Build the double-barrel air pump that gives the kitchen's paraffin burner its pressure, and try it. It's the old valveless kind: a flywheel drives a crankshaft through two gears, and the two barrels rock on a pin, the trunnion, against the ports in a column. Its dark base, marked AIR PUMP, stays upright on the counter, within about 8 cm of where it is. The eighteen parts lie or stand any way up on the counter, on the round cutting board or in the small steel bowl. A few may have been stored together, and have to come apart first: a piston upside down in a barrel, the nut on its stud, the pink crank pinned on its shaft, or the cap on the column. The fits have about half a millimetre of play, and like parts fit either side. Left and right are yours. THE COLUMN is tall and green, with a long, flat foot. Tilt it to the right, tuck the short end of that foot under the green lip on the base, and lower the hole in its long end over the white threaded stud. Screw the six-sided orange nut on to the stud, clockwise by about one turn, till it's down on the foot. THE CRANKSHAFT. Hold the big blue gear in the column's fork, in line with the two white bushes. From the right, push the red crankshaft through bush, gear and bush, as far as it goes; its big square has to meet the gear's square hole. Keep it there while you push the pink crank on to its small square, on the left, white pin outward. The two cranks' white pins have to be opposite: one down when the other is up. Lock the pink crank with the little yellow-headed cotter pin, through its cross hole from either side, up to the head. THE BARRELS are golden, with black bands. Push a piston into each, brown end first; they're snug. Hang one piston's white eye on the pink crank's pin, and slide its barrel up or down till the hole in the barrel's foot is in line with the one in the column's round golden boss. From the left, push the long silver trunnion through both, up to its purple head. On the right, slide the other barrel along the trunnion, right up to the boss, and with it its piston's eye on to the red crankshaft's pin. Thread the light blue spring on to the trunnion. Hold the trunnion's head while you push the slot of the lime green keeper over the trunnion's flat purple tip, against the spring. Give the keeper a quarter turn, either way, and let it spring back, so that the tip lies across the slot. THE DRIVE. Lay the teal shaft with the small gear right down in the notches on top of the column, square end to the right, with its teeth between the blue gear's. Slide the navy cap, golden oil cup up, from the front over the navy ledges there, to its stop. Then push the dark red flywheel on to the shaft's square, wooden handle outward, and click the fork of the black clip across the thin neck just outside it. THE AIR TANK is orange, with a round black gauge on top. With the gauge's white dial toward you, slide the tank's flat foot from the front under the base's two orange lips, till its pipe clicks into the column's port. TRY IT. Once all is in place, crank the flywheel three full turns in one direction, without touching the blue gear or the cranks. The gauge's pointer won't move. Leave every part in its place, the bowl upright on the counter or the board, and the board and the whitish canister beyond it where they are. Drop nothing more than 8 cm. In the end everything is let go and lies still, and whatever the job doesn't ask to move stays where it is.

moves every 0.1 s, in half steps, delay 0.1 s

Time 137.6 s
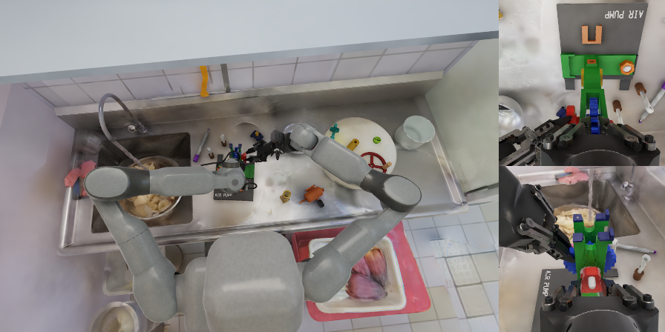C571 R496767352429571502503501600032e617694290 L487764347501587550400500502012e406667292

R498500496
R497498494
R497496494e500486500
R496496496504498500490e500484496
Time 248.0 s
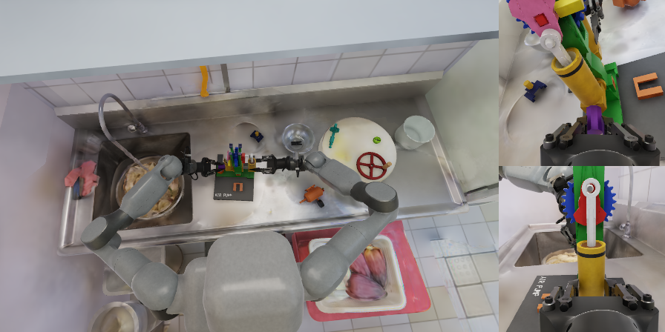C571 R501794352404528502502500600038e616718289 L470803354571566526498539408022e375734259

R486500500
R486500500
R484500500
R488500499
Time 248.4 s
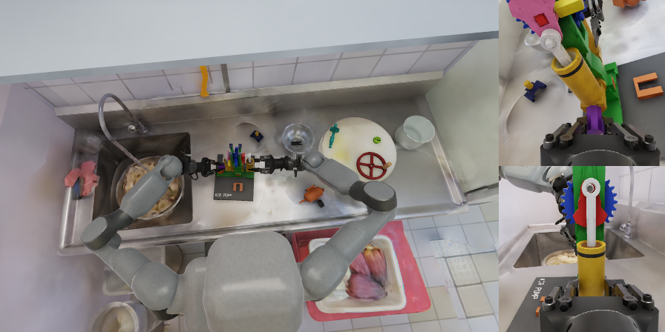C571 R499794352404528502502500600038e615718290 L470803354571566526498539408022e375734259

R494500499
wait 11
R496500500
R490500501
R490500501
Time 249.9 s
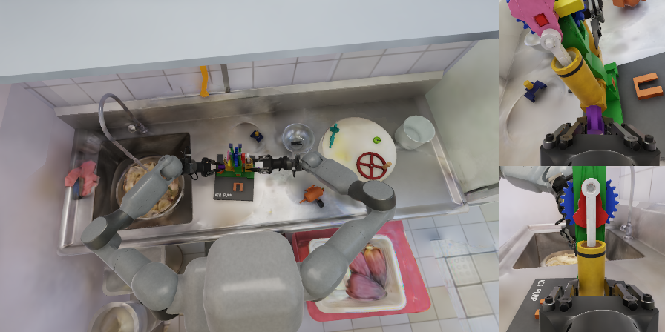C571 R497794352404528502502500600038e615718291 L470803354571566526498539408022e375734259

R488498499
R488498499
R490498499
R494498499
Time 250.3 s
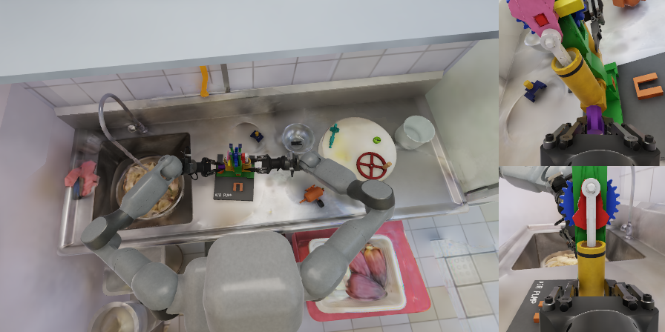C571 R495794352404528502502500600038e614718291 L470803354571566526498539408022e375734259

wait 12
R498498500500502502515
R498498500500502502515
R498500500500500500513
R502502500500500500505
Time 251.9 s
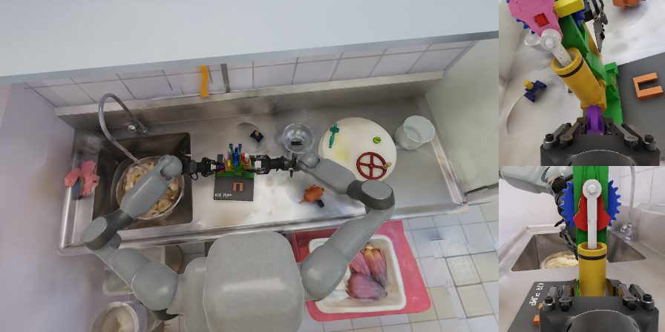C571 R494794351404527502502500600051e614718291 L470803354571566526498539408022e375734259

R504502502
R504502504
R504502502
R516496500
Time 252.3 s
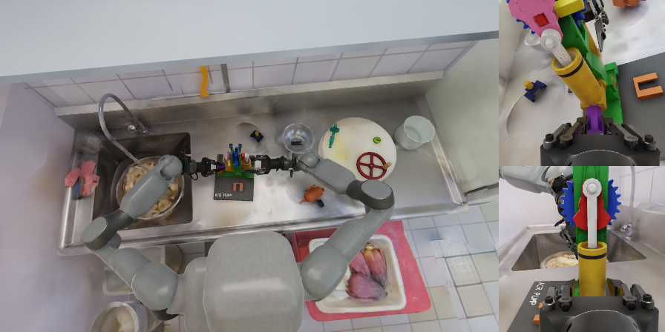C571 R495794351404527502502500600051e614718291 L470803354571566526498539408022e375734259

R528492499
R552488500502500498500
R566482502504500496500
R587492500518496482490
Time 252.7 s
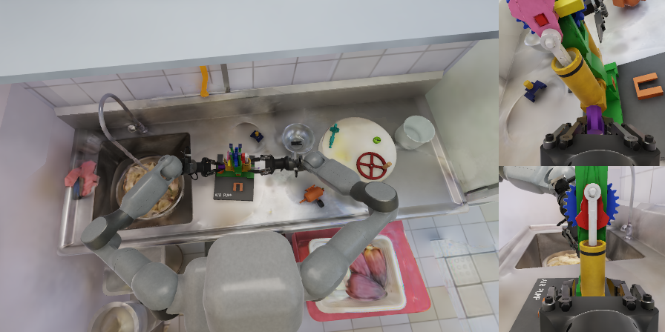C571 R501793351404528502502500600051e617716288 L470803354571566526498539408022e375734259

R597504495532490472490
R605496500538486466492
R606492505538486464500
R604480508540484465500
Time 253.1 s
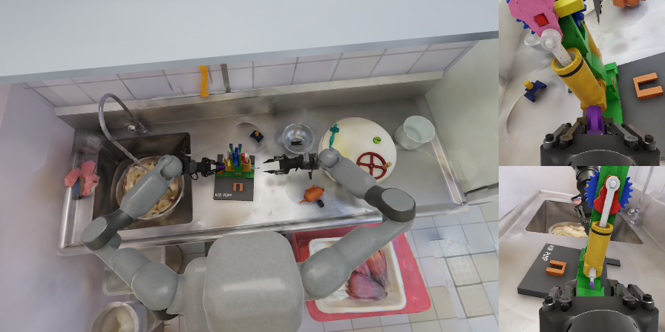C571 R523794350413550502488476596042e625708278 L470803354571566526498539408022e375734259

R602476506539482462500
R600472504539482460500
R596466505539482460500
R592466503537480458500
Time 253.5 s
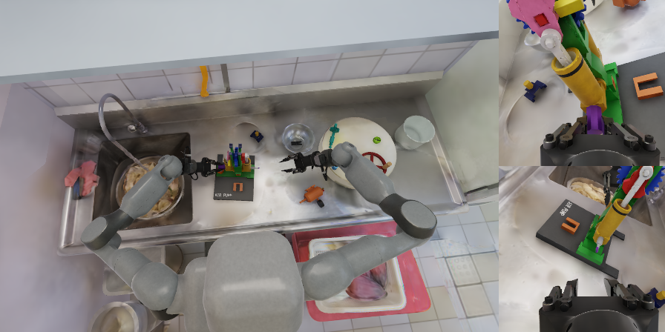C571 R544791350431572507465458584042e632703267 L470803354571566526498539408022e375734259

R593468501535480458500
R591470501533482456500
R593474499534484454500
R589474498532484451500
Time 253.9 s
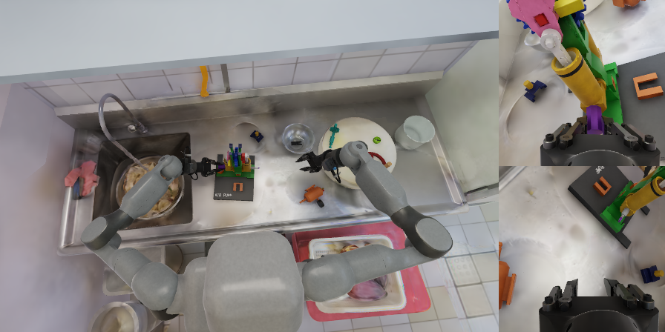C571 R564787350456588519440456567042e636701255 L470803354571566526498539408022e375734259

R589476498530484451500
R587482500530486451500
R591488499528488449500
R591502495524490450500
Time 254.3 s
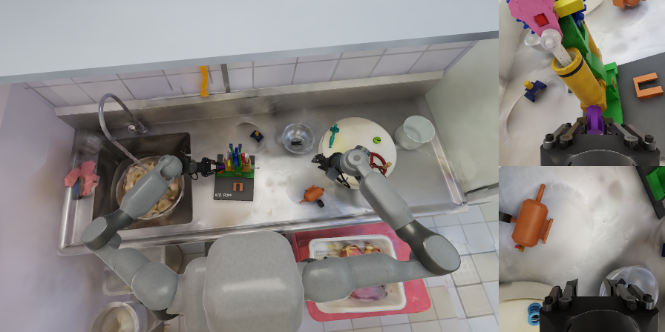C571 R584785351489593535419471551042e638702246 L470803354571566526498539408022e375734259

R593512497522490450500
R586534490513492457500
R573548482506494466500
R552542486503496478500
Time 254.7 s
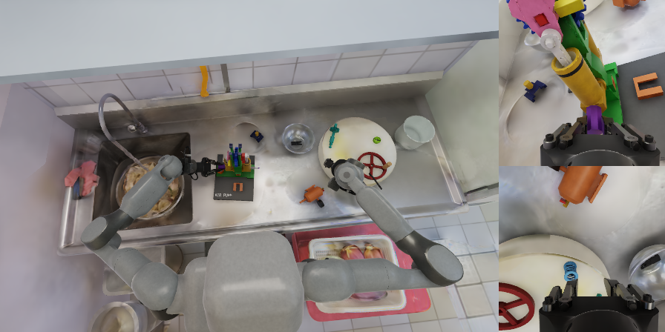C571 R602788352515587547411492544042e639703240 L470803354571566526498539408022e375734259

R532532486499498488500
R513516493
R505508495
hold
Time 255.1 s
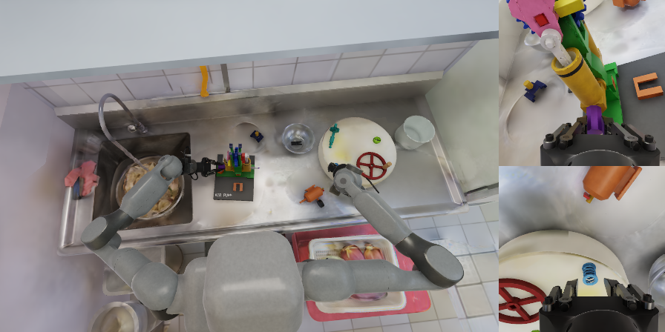C571 R606792350519586547410496543042e639703239 L470803354571566526498539408022e375734259

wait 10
R500510504500502498500
R501518508500504496500
R502532514
R506540519500502498500
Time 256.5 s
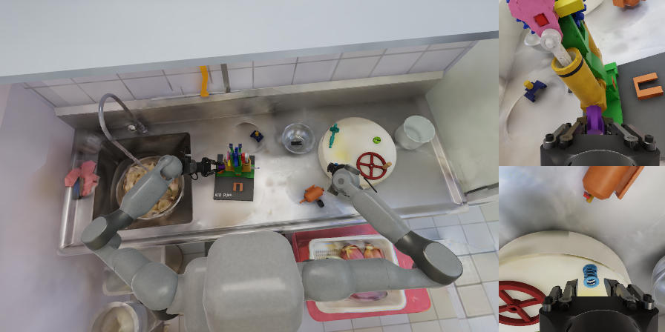C571 R606795352521586547411497545042e638702242 L470803354571566526498539408022e375734259

R506536517
R505530511
R503514508498500498460
R502506502498500498460
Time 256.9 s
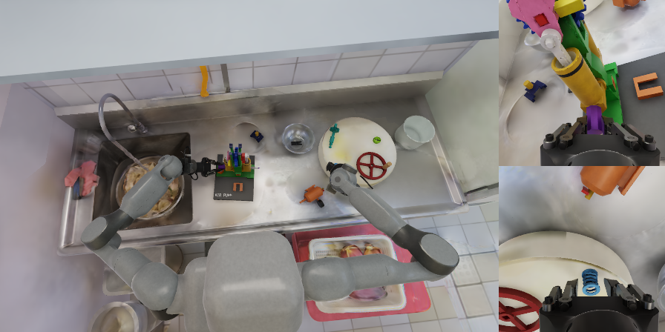C571 R608801354522585547411498546037e638702246 L470803354571566526498539408022e375734259

R498500502500500500469
R500500502500500500476
R500500500500500500476
R500500500500500500476
R500488500
R500478500
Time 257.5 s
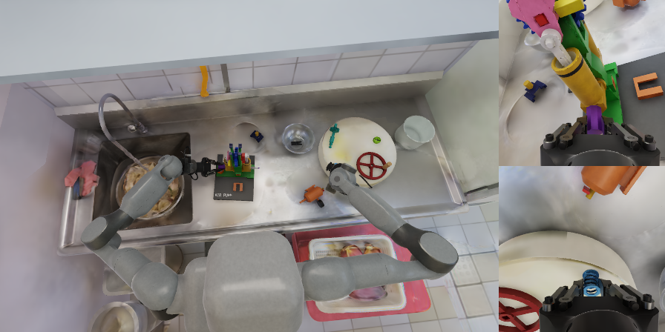C571 R608801354523586546411499546025e638702246 L470803354571566526498539408022e375734259

R498456504
R495442505
R497446508
R497458506
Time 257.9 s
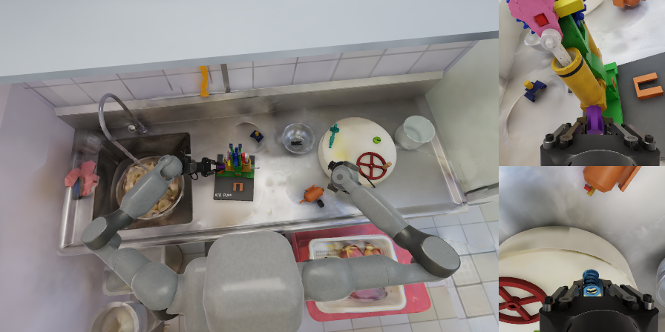C571 R608793354523586546411499546025e638702244 L470803354571566526498539408022e375734259

R498476502
R498488504
R498494502
R498496502
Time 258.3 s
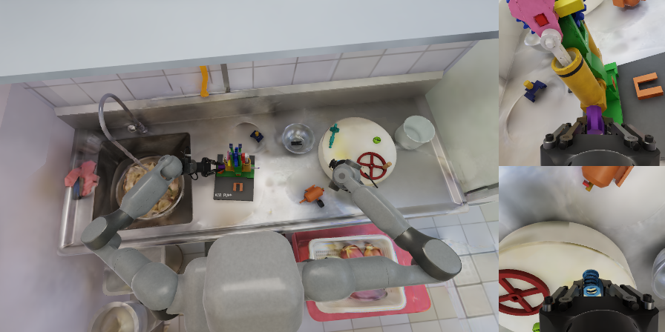C571 R608790354523586547411499546025e638702243 L470803354571566526498539408022e375734259

R498496502
R498496502
R498496502
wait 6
R490502501499500506490
R478504499497498510490
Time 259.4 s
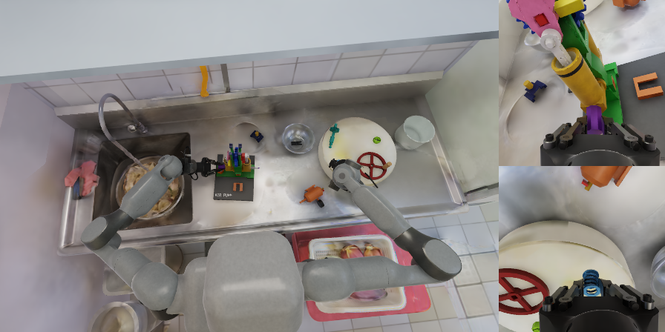C571 R606790354521586546411497546025e638702243 L470803354571566526498539408022e375734259

R456506501494498519490
R435510502491500529490
R417512504489502539490
R409514503486502547490
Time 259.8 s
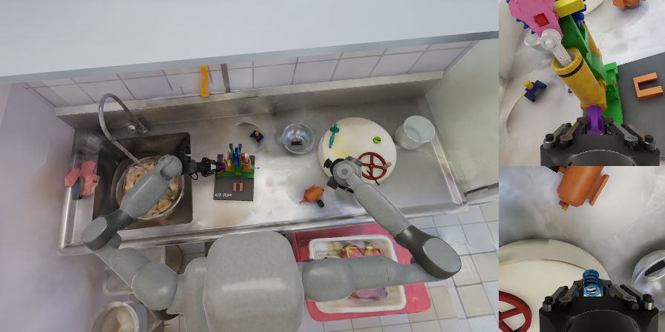C571 R593792353502591540413482546025e638702245 L470803354571566526498539408022e375734259

R409516503486504551490
R415516504486508551490
R416520498484510550490
R416522496482510550490
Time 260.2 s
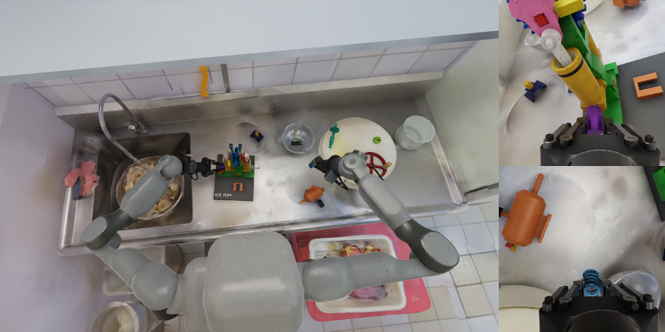C571 R575794353472590533425458551025e637702249 L470803354571566526498539408022e375734259

R416522496482512550490
R418524498482514550490
R416528494478516548490
R418530492476518548490
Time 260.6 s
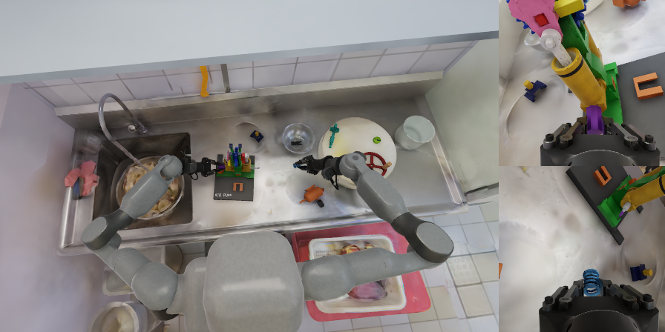C571 R556795353442577527450440563025e636702255 L470803354571566526498539408022e375734259

R412530492476518546490
R415536490475520543490
R409534489473520543490
R409534487471518541490
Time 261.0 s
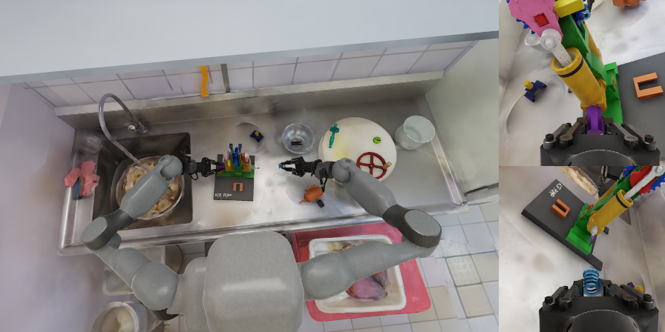C571 R535798353421554527486440579025e632705265 L470803354571566526498539408022e375734259

R415530488476512531490
R423524491483508522490
R442516493491504509490
R459512493
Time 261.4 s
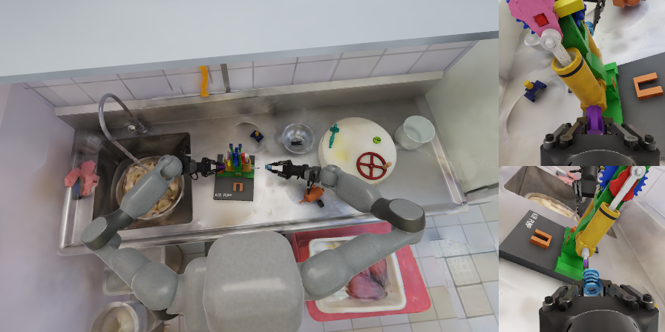C571 R522801353414544527501449586025e629709273 L470803354571566526498539408022e375734259

R478504495
R490502497
hold
hold
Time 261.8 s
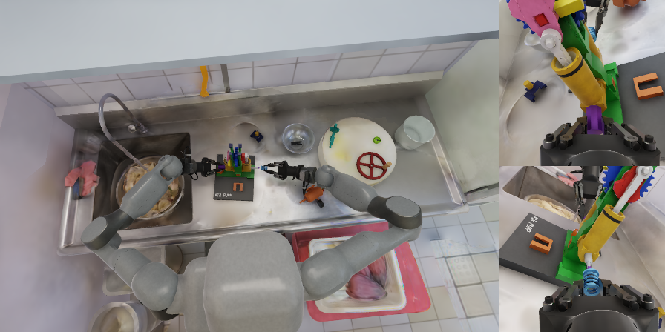C571 R518801352414544527501450586025e628710275 L470803354571566526498539408022e375734259

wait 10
R500500498
R494500499
R490500499
R484500496
R486498496
R486498496
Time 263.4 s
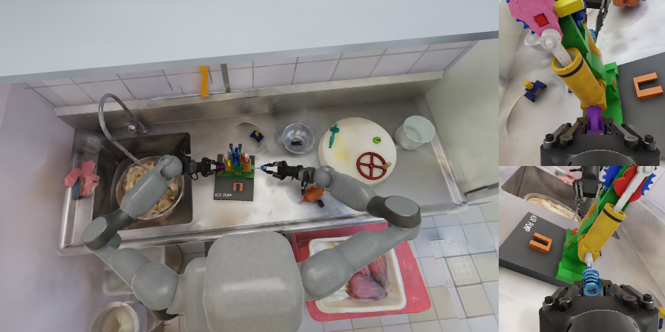C571 R517802352415544527501450586025e627710276 L470803354571566526498539408022e375734259

R484498498
R484498496
R490498497
R496498500
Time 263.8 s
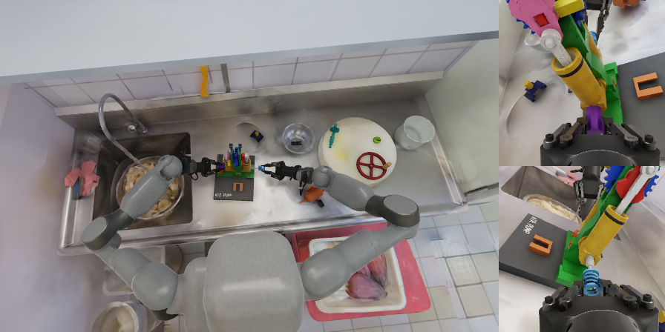C571 R515802352414544527501450587025e627711276 L470803354571566526498539408022e375734259

hold
R498498500
R498498500
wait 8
R496500500500502498490
R492500499
R482496500
R478498501
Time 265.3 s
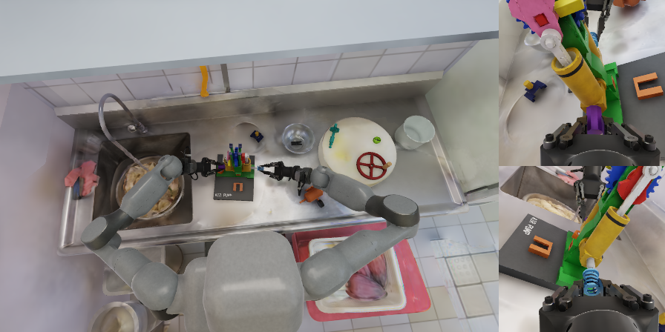C571 R513802352415545528501450587025e626711277 L470803354571566526498539408022e375734259

R480498500
R484498500
R484500502
R482498500
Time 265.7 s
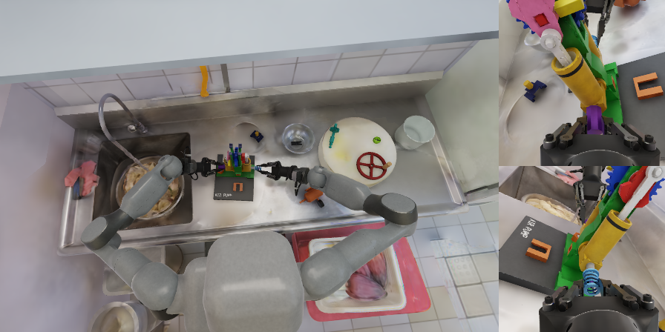C571 R510802352415545527501450586025e625711278 L470803354571566526498539408022e375734259

R486498500
R486498500
R486498500
R486498500
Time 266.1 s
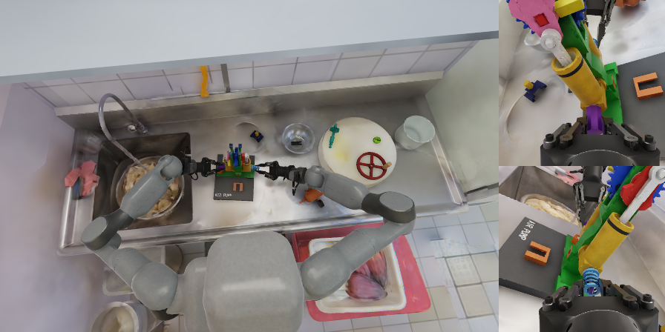C571 R507802352415545527501450586025e624711280 L470803354571566526498539408022e375734259

R488498501
R492498499
hold
hold
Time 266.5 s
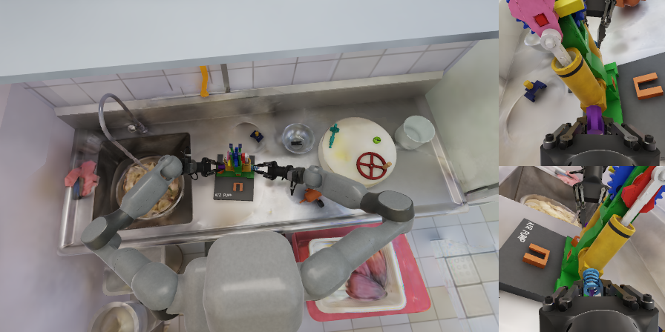C571 R506802352415545528501450586025e624712280 L470803354571566526498539408022e375734259

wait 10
R500500500500500500514
R500500500500500500513
R500500500500500500511
R506504503
R506506503
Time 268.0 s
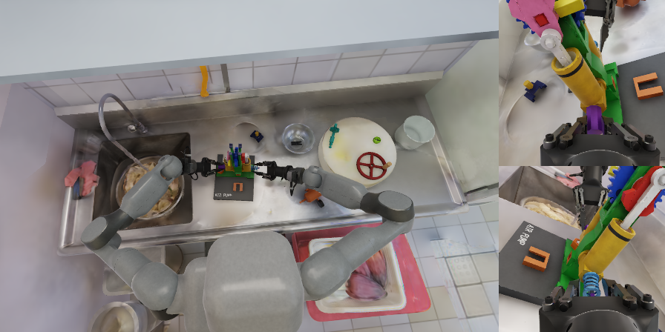C571 R505801351415544527501450586036e624711280 L470803354571566526498539408022e375734259

R504504502
R504504502
R514498498
R527490493
R548476490
R562468487502500498500
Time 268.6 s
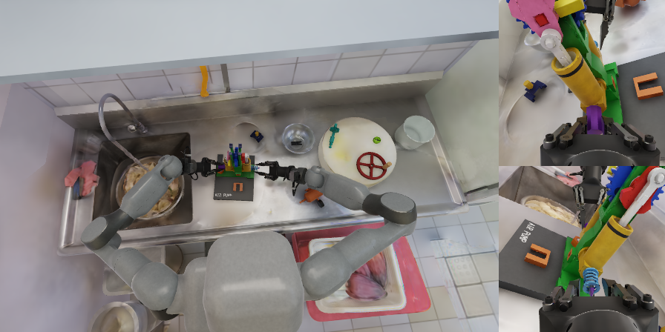C571 R510800350415545527501450587036e627710276 L470803354571566526498539408022e375734259

R592462509509496491516
R612458527516492488516
R627454547520492482512
R631458548521492476500
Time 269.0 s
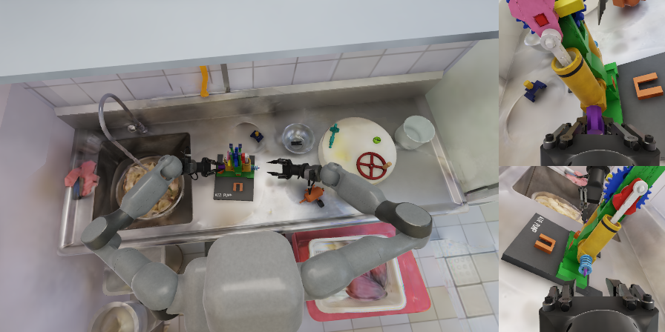C571 R526794351416549525493445583050e631706268 L470803354571566526498539408022e375734259

R630462546517490472500
R628470545514490467500
R627478547510492463500
R624484545507492461500
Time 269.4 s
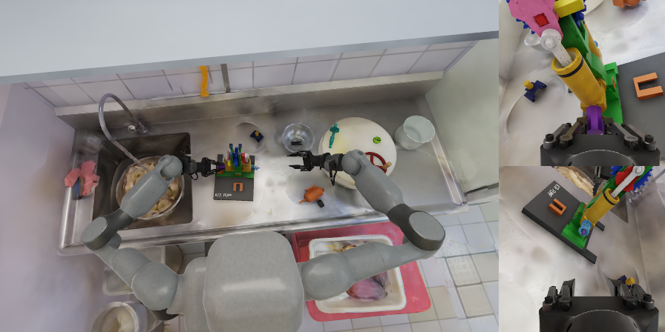C571 R551790358427564523473441576051e634703261 L470803354571566526498539408022e375734259

R622490545503496460500
R618496544499498460500
R616502544497502459500
R614504544497504457500
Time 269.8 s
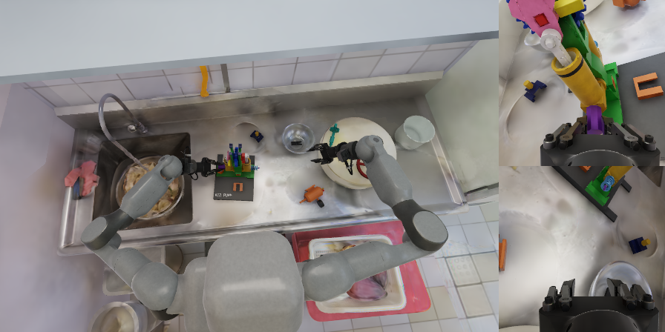C571 R580791366451585520453455576051e633701264 L470803354571566526498539408022e375734259

R612506539493508457500
R610506539493510459500
R610506539493510459500
R611510535491512459500
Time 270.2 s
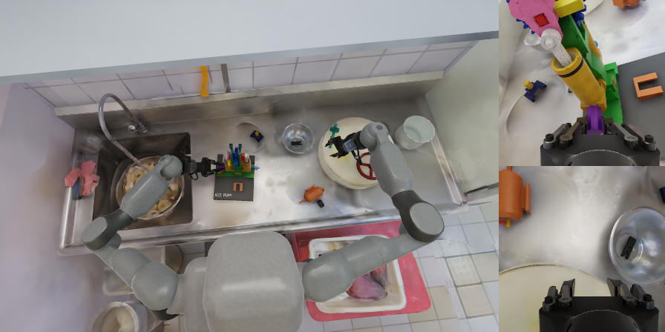C571 R604793372480597517448475582051e630699271 L470803354571566526498539408022e375734259

R608508537493514459500
R610508537495516457500
R612506537497516457500
R610504537499514460500
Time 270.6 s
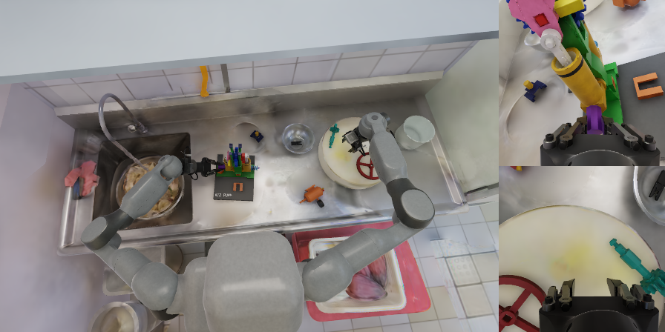C571 R624795379508599514452491587051e626697279 L470803354571566526498539408022e375734259

R615502536502512462500
R617500534506512462500
R609498529508510467500
R598496524507506473500
